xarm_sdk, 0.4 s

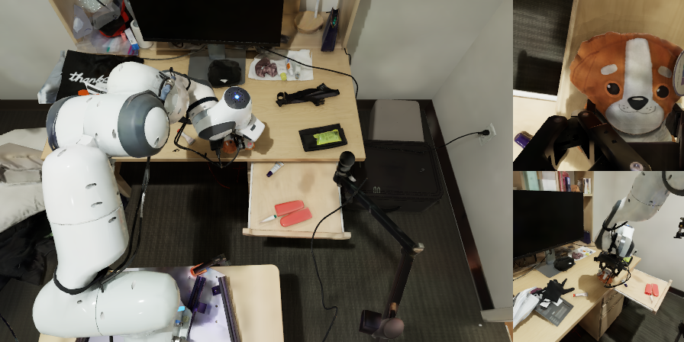R 593 -225 48, 24 5 -97, 95 19 24, 62. Camera -67 -272 1080, 45 -2 -89, -4 -100 0
arm.set_servo_cartesian([592.8, -224.7, 47.6, 165.9, -0.2, 101.1])
arm.set_gripper_position(603)

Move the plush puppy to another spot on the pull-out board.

arm.set_servo_cartesian([605.2, -225.7, 32.4, 165.1, 0.0, 101.1])
arm.set_gripper_position(220)
